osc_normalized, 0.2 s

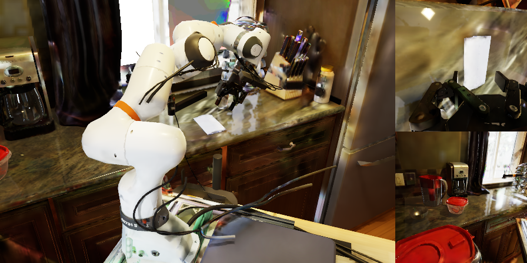R 671 -37 78, -33 35 -87, -60 63 48, 70. Camera -615 -390 708, 82 30 -49, 34 -94 0

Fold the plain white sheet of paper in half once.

[0.001, -0.001, 0.178, -0.109, -0.105, 0.006, -0.64]
